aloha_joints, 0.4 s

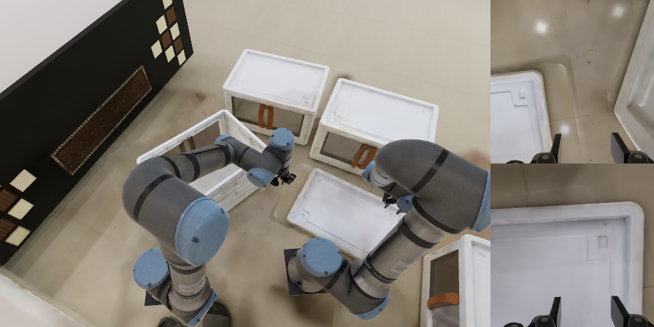R joints -135 -117 -124 -30 90 -9, 243 -685 133, -1 2 -100, -60 -80 -1, 50. L joints -128 -105 -113 -46 91 -179, 348 -180 282, 8 -4 -100, 64 77 2, 50. Camera -192 -31 1280, 53 -2 -85, -6 -100 -2
[-2.231, -1.832, -1.975, -0.809, 1.585, -3.118, 0.57, -2.357, -2.050, -2.168, -0.519, 1.579, -0.150, 0.57]

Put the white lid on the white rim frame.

[-2.369, -2.183, -1.914, -0.481, 1.596, -3.314, 0.57, -2.484, -2.208, -2.039, -0.471, 1.571, -0.303, 0.57]
